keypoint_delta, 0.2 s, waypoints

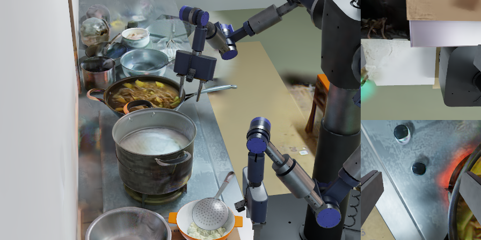R 35 1212 1998, -16 95 -25, -94 -7 33, 63. L 221 1270 1334, 3 100 1, -12 0 99, 90. Camera 1453, 0 55 83, 100 0 0

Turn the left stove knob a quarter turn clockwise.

R502533452514501514515503483 L500498498501500496500501505
